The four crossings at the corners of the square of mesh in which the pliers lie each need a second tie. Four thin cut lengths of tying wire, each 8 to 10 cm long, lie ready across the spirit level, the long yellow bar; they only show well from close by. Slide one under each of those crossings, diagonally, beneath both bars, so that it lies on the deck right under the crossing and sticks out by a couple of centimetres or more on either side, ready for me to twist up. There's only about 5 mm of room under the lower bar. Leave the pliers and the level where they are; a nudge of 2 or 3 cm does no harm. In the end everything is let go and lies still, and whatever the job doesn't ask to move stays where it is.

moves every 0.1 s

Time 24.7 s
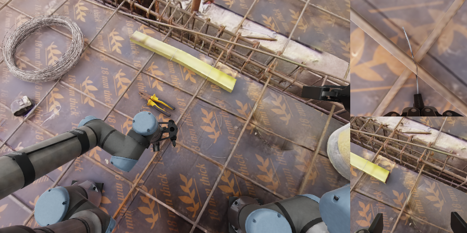C573 R590614302506587549600499491088 L473717289500600500513500401001

L504499502500499500507
L502499502500499500507
L502499501500499500507
L501495501
L501492501
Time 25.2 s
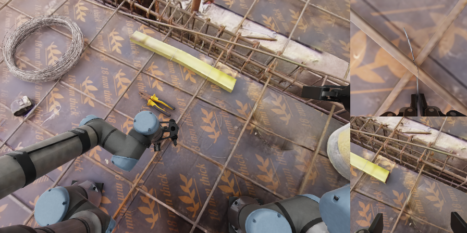C573 R590614302506587549600499491088 L473717289500600500514500401008

L500481500
L500470501
L501465502500496500500
L502463503500491499500
L508459511501483499508
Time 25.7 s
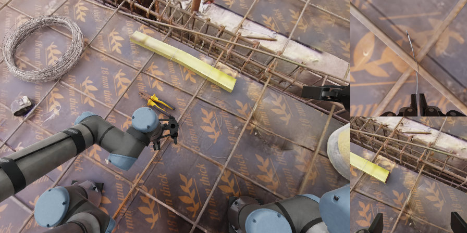C573 R590614302506587549600499491088 L474709290500600500517500402008

L514455518501477498508
L513464516501480498508
L511474512500485499508
L507484507500491499500
L504491504500496499500
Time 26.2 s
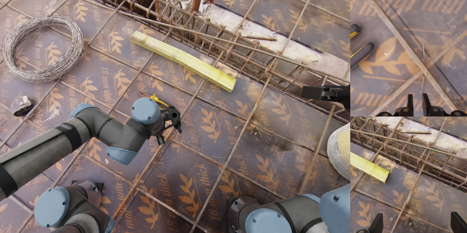C573 R590614302506587549600499491088 L477700294501600500535500406016

L502495502
L501497501
hold
hold
hold
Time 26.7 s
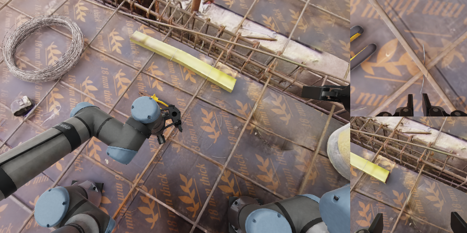C573 R590614302506587549600499491088 L477699294502600501536500407016

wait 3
L502500503500499501500
L510497514500497500500
L522492531500493500500
L536488550500489500500
L551485568501485500500
L563484584501482500500
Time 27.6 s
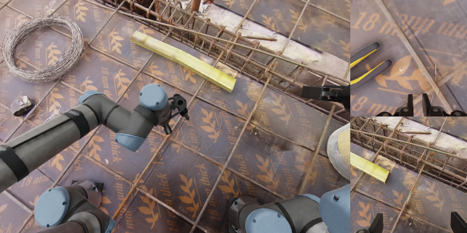C573 R590614302506587549600499491088 L485696305502600501543500410016

L573486595501479499500
L580490602501477499500
L563494579500482499500
L564499579500481499500
L565504578500481499500
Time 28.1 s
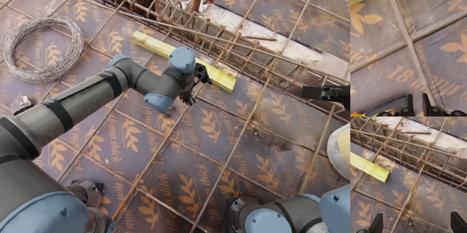C573 R590614302506587549600499491088 L506693332502600503561501421016

L568509580500480499500
L568513578501480499500
L562516569501481499500
L552516557500484499500
L539514541500488499500
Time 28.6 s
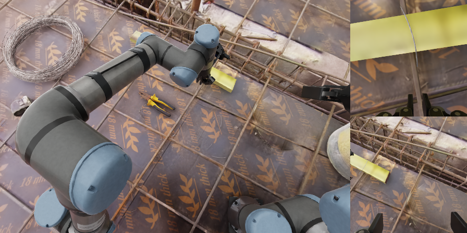C573 R590614302506587549600499491088 L524696354503600504575500434016

L525510526500492500500
L515507514500495500500
L508504506
L504503502
L502502500
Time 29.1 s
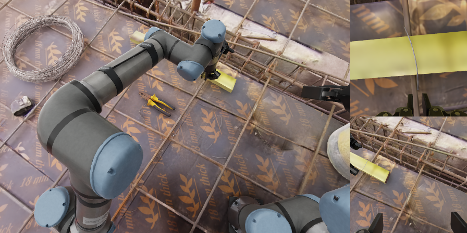C573 R590614302506587549600499491088 L529697359503600504579500439016

L501502500
L501502500
hold
hold
hold
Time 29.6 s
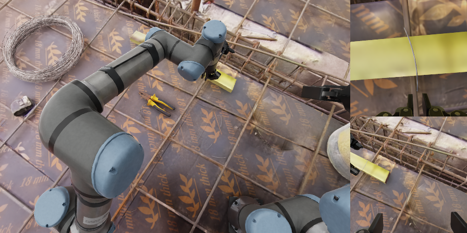C573 R590614302506587549600499491088 L530698359503600504579500439016

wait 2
L501504500
L501508501
L502512502
L503516503
L503516503
L503515502
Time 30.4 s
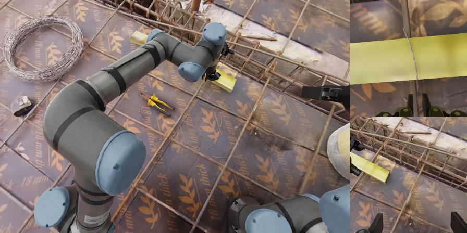C573 R590614302506587549600499491088 L530701360503600504579500439016

L502512502
L502510502
L501507501
L501504501
L501502501501500499493
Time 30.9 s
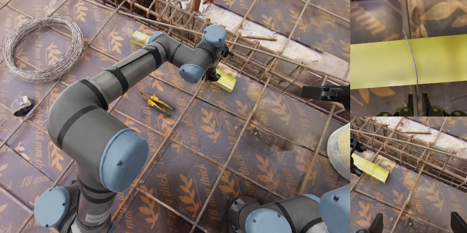C573 R590614302506587549600499491088 L531704360503600504579500439016

L501501500501500499493
L500500500501500499484
L500500499500500500484
L500498500500500500487
L500497500500500500491
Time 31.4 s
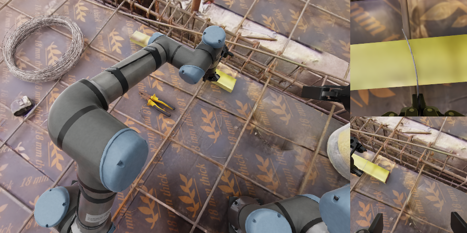C573 R590614302506587549600499491088 L531705360503600505579500439003

L500495500500500500495
L501494500
L501486499500496500500
L500480498499492500500
L500468492499485500499
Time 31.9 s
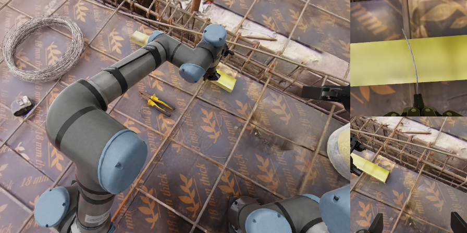C573 R590614302506587549600499491088 L531702360503600504581500441001

L499458486499479500499
L498451475498475500499
L497446466498473500499
L497458471499479500499
L497472478499486501499
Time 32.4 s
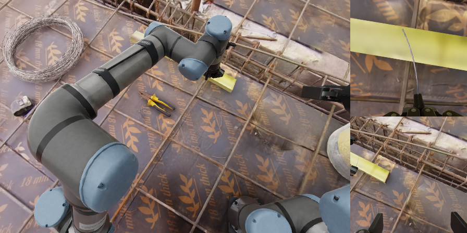C573 R590614302506587549600499491088 L530688353502600503592499462001

L498485487499492501499
L498493493500496501499
L499498497
hold
hold
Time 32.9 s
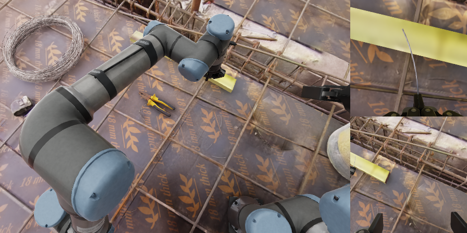C573 R590614302506587549600499491088 L530685351502600503594500467001

hold
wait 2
L501504496499498500499
L501513484499493500499
L502526467498486500499
L501540449498478500499
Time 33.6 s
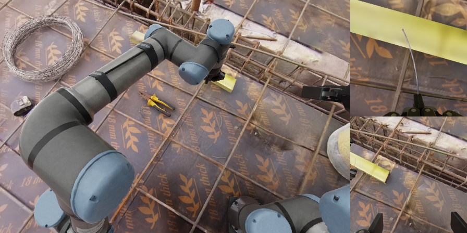C573 R590614302506587549600499491088 L530688347501600503596500472001

L499550432498472500499
L495556422498468500499
L491556418498467500499
L489550423498469500499
L489539439498476500499
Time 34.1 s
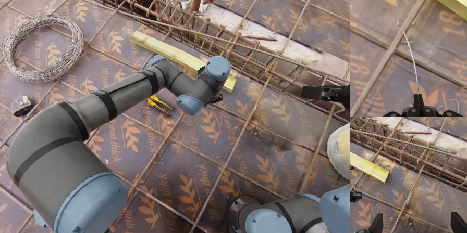C573 R590614302506587549600499491088 L528704325500600501600500503001

L492526458498484500499
L495515475499490500499
L498507487499495500499
L499503494
L500501497
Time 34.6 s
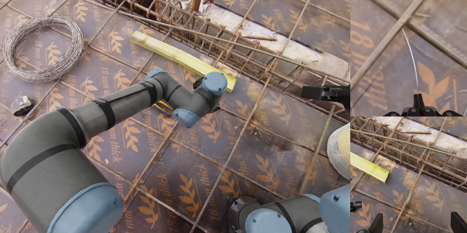C573 R590614302506587549600499491088 L527709317500600500599500514001

hold
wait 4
L500505501
L500510501
L501516502
L500521501
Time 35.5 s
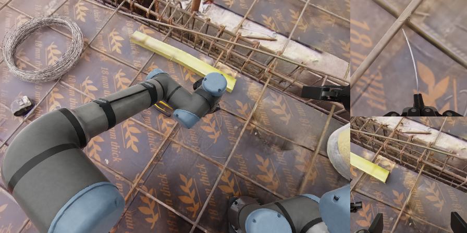C573 R590614302506587549600499491088 L527710317500600500599500514001

L500523501
L500523501
L500520501
L500517501
L499513503
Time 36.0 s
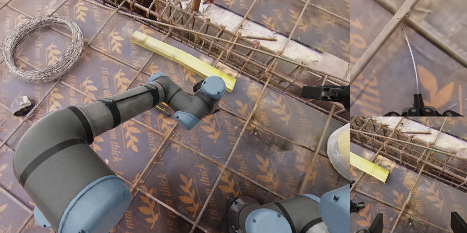C573 R590614302506587549600499491088 L527716317500600500599500514001

L497509504
L495506508
L493504512
L492503516
L491503519
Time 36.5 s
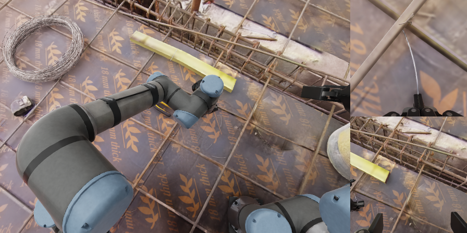C573 R590614302506587549600499491088 L526717320500600500599500514001

L491502522
L490502523
L490502523
L490502523
L490502522
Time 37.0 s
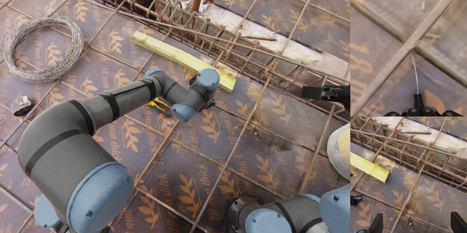C573 R590614302506587549600499491088 L523717326500600500599500514001

L491502522
L492502519
L493501516
L494501513
L495501511
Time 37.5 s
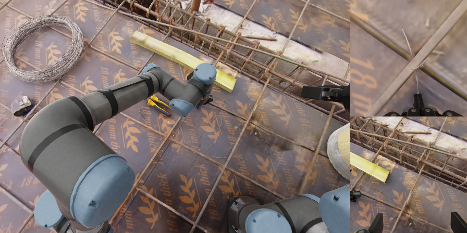C573 R590614302506587549600499491088 L521717331500600499599500514001

L496501508500499500514
L497501506501499500507
L498500504501499500507
L499500504501499500507
L499496502
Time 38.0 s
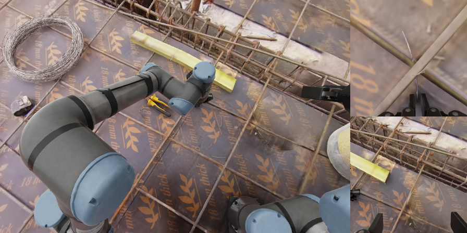C573 R590614302506587549600499491088 L521717332500600500599500515010

L499493501
L499482501
L499470501
L499465502500505500500
L499463504501510500500
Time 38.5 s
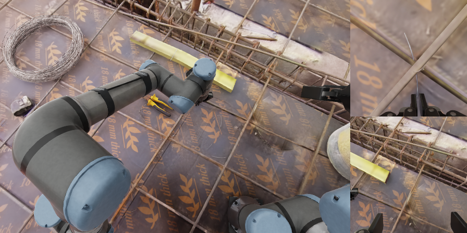C573 R590614302506587549600499491088 L520712333500600500599500514008

L494458512502518500508
L489454520503524500508
L489463518503520500508
L492473514502515500508
L495483508501509500500
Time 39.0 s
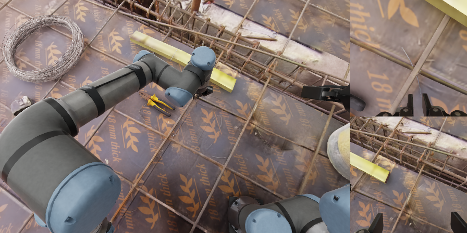C573 R590614302506587549600499491088 L518701337500600502600500495016

L497491505500504500500
L499495503
L500497502
L500498501
hold
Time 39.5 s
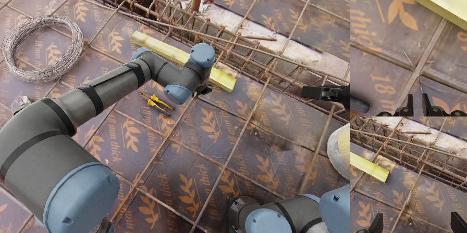C573 R590614302506587549600499491088 L517699338500600502600500492016

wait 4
L498500505501501500500
L492500521501505500500
L481499544501510499500
L468498569502516499500
L454499590502521499500
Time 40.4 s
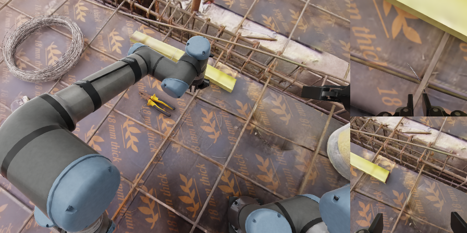C573 R590614302506587549600499491088 L514698347501600503599499486016

L442499603503524499500
L433499609503526500500
L429499604503525500500
L433500591503523501500
L445501569502518501500
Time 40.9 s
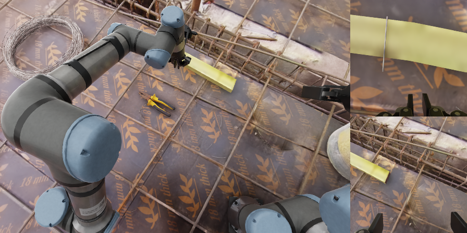C573 R590614302506587549600499491088 L495697377503600506592499461016

L462502545501512501500
L477502526500507500500
L488502514500504500500
L494502506
L497502503
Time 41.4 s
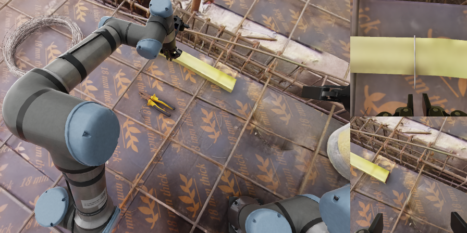C573 R590614302506587549600499491088 L488697386504600506589500454016

L499503501
L500503501
L500502500
hold
hold
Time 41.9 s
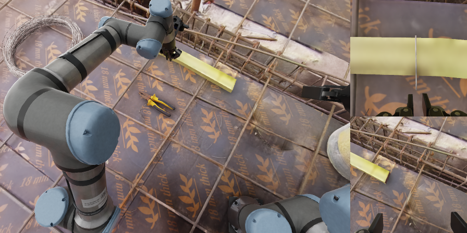C573 R590614302506587549600499491088 L488698387504600506588500453016

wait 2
L501504501
L501508502
L502513503
L502516504501499500500
L502515505
L502514504
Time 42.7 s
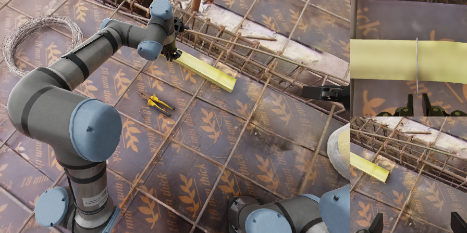C573 R590614302506587549600499491088 L488701388504600507589500454016

L502513503
L502511502
L501508501
L501505500
L501503500500500500493
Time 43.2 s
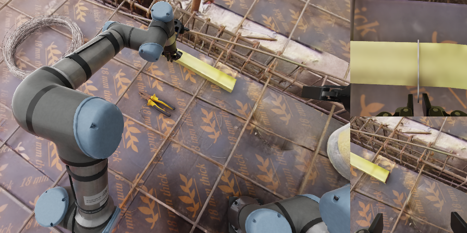C573 R590614302506587549600499491088 L489704389504600507589500454016

L501501499500500500493
L500500499500500500484
L500500499500500500484
L500499499500500500487
L500498500500500500491
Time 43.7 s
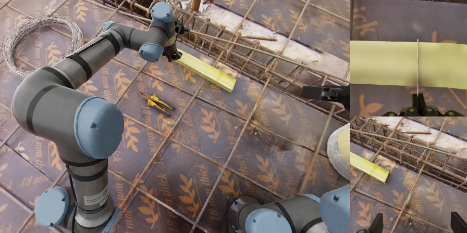C573 R590614302506587549600499491088 L489704388504600507589500454003

L500496500500500500495
L500494500
L499488499499495500500
L498481499499491500500
L493471492498483500499
